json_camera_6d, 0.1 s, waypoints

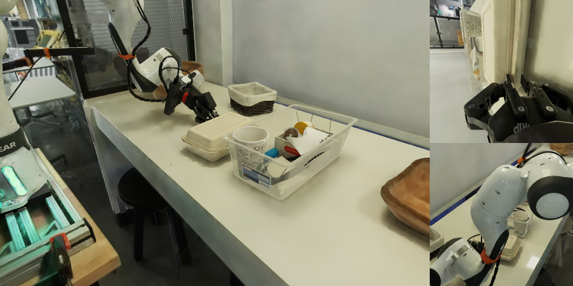R 6 -76 936, 65 65 -39, -26 67 69, 28. Camera 407, -5 -89 -46
{"arm": {"position": [0.006, -0.076, 0.936], "rotation": [-0.713, 0.345, -0.611, -0.265, 0.674, 0.690], "gripper": 0.028}}

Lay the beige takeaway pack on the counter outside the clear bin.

{"arm": {"position": [0.001, -0.083, 0.936], "rotation": [-0.710, 0.348, -0.612, -0.264, 0.674, 0.690], "gripper": 0.033}}
